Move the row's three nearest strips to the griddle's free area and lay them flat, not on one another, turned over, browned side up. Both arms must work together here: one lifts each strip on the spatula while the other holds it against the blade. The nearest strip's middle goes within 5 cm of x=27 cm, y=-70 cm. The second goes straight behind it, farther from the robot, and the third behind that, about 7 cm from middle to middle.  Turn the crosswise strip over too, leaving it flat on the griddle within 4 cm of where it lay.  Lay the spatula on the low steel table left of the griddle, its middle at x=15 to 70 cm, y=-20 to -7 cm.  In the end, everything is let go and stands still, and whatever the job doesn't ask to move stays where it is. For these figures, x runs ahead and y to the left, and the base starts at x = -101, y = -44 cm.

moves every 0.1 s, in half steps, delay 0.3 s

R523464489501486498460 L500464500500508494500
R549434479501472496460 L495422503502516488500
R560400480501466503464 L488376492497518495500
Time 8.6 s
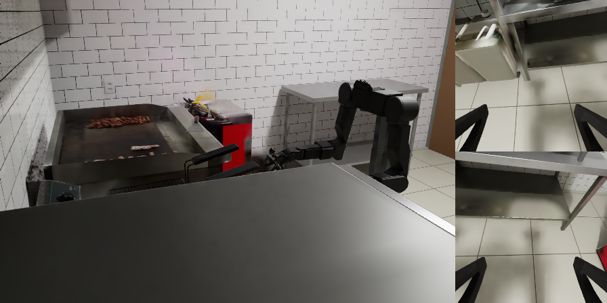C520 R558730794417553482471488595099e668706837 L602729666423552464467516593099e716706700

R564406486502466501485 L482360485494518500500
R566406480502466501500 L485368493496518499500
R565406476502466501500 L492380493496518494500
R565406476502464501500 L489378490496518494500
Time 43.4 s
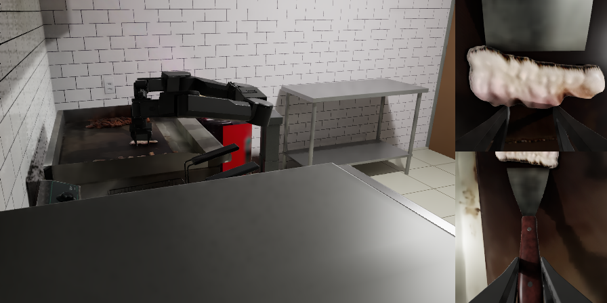C520 R392639759509585448401500483024e441596832 L402657701499599511598499518050e464589661

R503500490 L486492514506496503500
R505500493 L489492506
R503500494 L489492505
R505500497 L490492503
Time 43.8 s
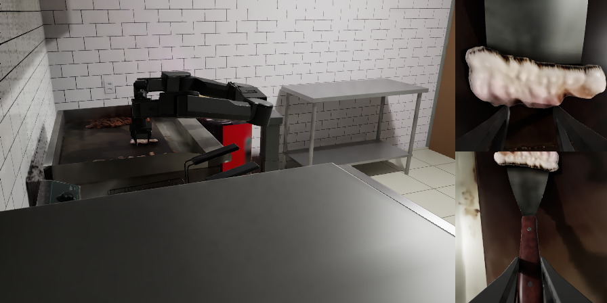C520 R392639759509585448401500483024e441596832 L401657703498599514598499518050e464589662

R505500495 L490492503
R505500497 L490492503
L490492501
L494492499
L496494497
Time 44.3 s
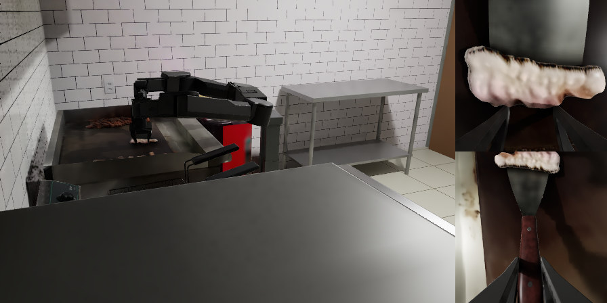C520 R392639758509585448401500483024e441596831 L401657704498599515598499518050e464590662

L496494499
L496494497
L498496498
hold
hold
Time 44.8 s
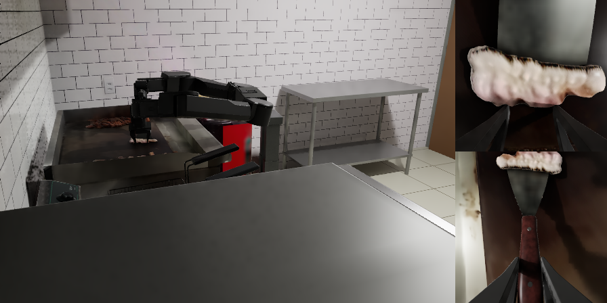C520 R392639758509585448402500483024e441596831 L400656704498599515598499519050e463590662

R501478492510500503490 L503500492502502502500
R502456486520500505490 L504500484504502503500
R505434468518500505490 L506502475
R503428462513500506490 L505506466
R501446468503502505490e512442457 L505506466
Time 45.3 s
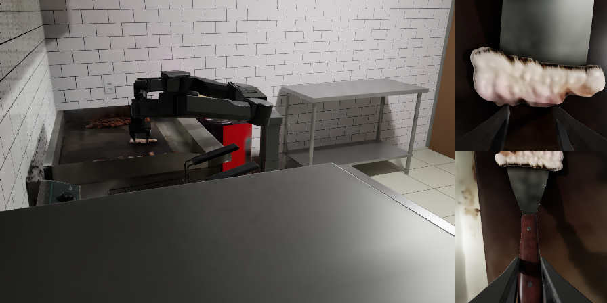C520 R393639758509588453401501483024e441594829 L400656705497598517598500519050e463590662

R494460473494504501490e512454469 L507504469
R493470479496506501490 L507504467
R492476471494506501490 L507506465
R498484469490502501490 L509500453
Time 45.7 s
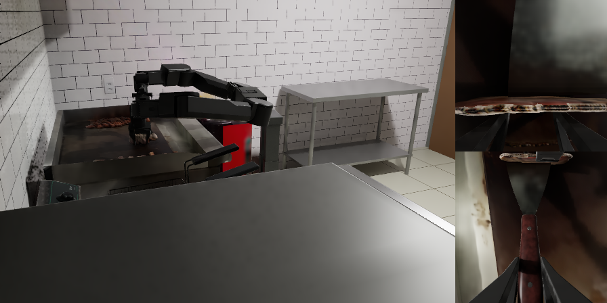C520 R396630750509591460402501480024e442584821 L400655702496598518598500518050e464590660

R498488469486502500490 L510492443
R497496475486504500490 L511470439
R499504480486502498490 L509448439
R504510488490500497490 L501454450500494502500
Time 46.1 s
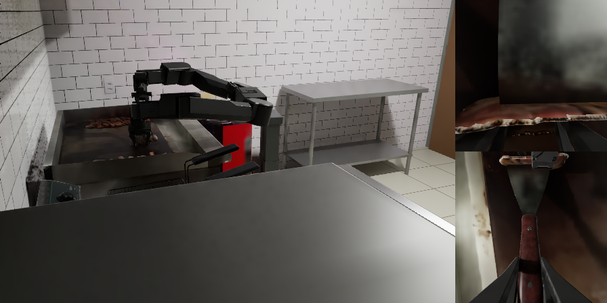C520 R396628744508590457402500481024e442582817 L401655697497598518598500517050e466589657

R501516492492500497490 L500454458500494502500
R502512488490500497490 L503446464
R499510490490502497490 L501436464
R521500505493504493490 L498450469495478503495
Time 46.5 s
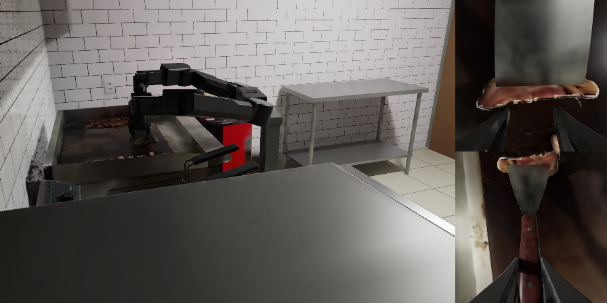C520 R396629740508587451402499482024e441583817 L403647690497598518599500517050e470585655

R548488521493506489490 L503476476496464499495
R565480527492504487490 L523490477499466496500
R562472529494506489490 L532492476499466496500
R567472514493504491490 L538494475499466496500
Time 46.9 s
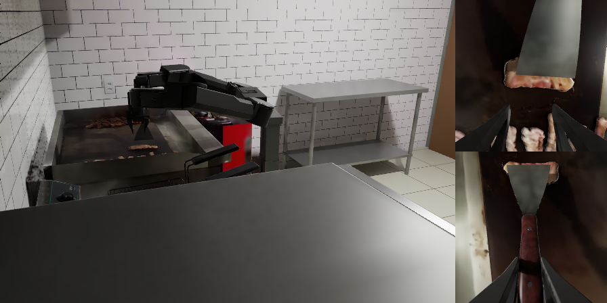C520 R399631737510585448401502483024e441585819 L402636686494598517596501528046e473579655

R574480505495502491490 L542496474499468496500
R573488500495504489490 L549500471499468494500e552500451
R569488498495504489490 L551502469499468494500e552506447
R568488492495504491490 L552502473500468498500
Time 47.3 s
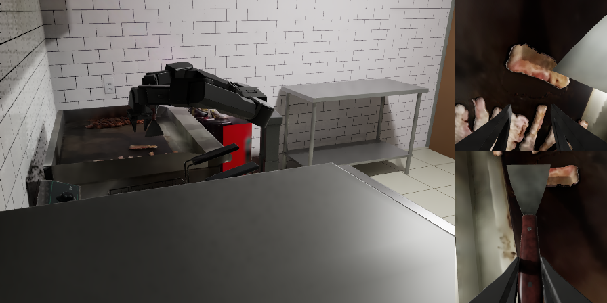C520 R412629740515582445401509487024e445582829 L405633682491598515584500554045e480575650

R564490489495504491490 L555504470498468498500
R567492485495502489490 L559504468496470497500
R561494483495504491490e504504515 L560512464499468496500
R559496480495504491490e501508510 L559516466499468496500e553520453
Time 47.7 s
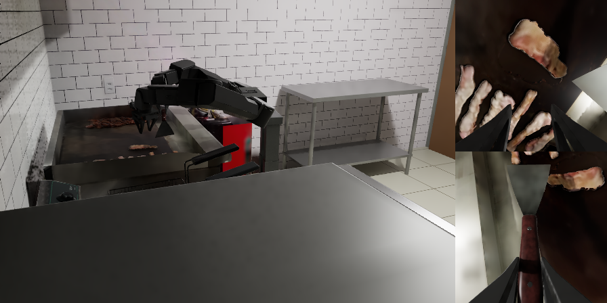C520 R425629737518580443402516490024e447580833 L412632676490599512566498575045e489574642

R563494473491502491490 L559516466501468496500e553526453
R559506470496504487490 L557518472500468498500
R559508466496504487490 L559524472499468496500
R561508458496502487490e483518477 L558520476499470496500
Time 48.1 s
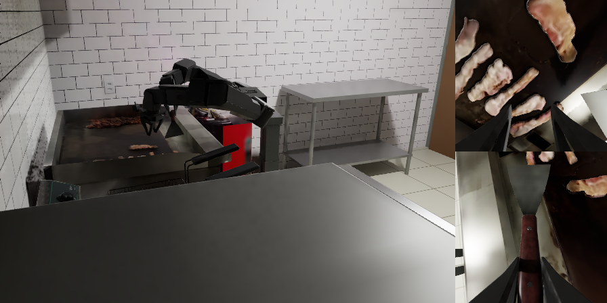C520 R437629732520578441402520493024e448579833 L421632668488599508543498590045e499574636

R561506458496500487490e479526475 L557522472499466496500
R555508451494500485490 L552526477499466496500e536526473
R552512451496502485490 L549528483501468496500e530530472
R533504468497502492490 L531522494500486500500
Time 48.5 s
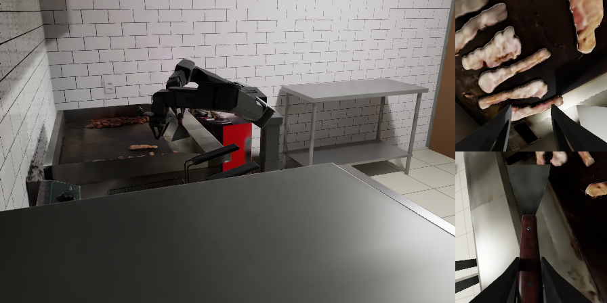C520 R447631725522576439404527498024e446580830 L430635662489599504518498598045e507576630

R524506473497500492490e478542485 L529526496498488498500
R517506468495504489490e474554482 L525526492498480498500
R522508463494504489490 L527528492501480496500
R516502476497502493490 L523522495501490496500
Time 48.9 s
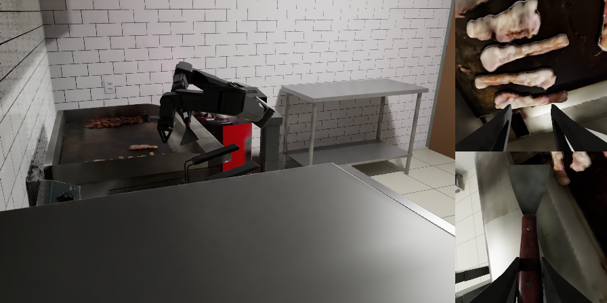C520 R455633717526574438405532498024e443582823 L436638659489599502497498600045e512579627

R509494483497500495490e487534490 L520522499501492496500
R501496482495504493490e485544494 L518522499501488496500
R503502476493502493490 L518524501501490496500
R503504480497502493490 L516522500501494496500
